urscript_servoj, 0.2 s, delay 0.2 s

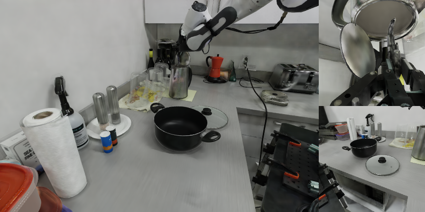R joints 1 42 -22 -82 -15 162 39, 838 -254 315, 56 -42 -71, 60 80 -1, 19. Camera 254 646 492, 56 -68 -48, -77 -64 1
servoj([0.0222, 0.7248, -0.3886, -1.4276, -0.2550, 2.8240, 0.6743])
rq_move(199)

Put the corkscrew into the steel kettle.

servoj([-0.0407, 0.7724, -0.3140, -1.4291, -0.2096, 2.8125, 0.6137])
rq_move(255)
